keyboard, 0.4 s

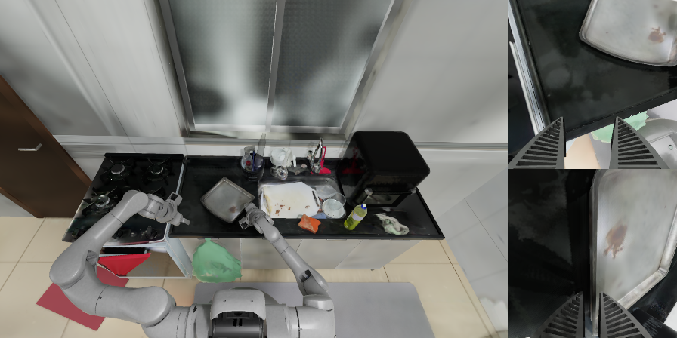R -1 1241 717, -22 71 67, -61 -64 47, 19. L -341 1113 557, 10 95 29, 94 1 -34, 64. Camera 1268, 2 77 63, 100 -3 0

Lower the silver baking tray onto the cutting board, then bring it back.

R> a5 f4 w4 x7 L> z2
